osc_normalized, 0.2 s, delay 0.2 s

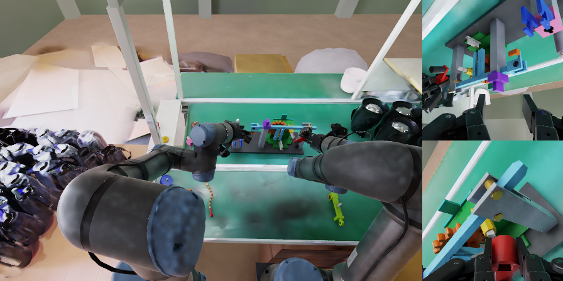R 592 -422 151, 78 18 -60, -38 -62 -68, 27. L 530 -129 258, 59 -57 -57, 70 72 1, 42. Camera -85 -1 914, 65 2 -76, 3 -100 -1

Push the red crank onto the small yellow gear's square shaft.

[0.008, 0.072, -0.076, -0.182, -0.154, 0.140, 0.99, 0.000, 0.000, 0.000, 0.000, 0.000, 0.000, 0.03]
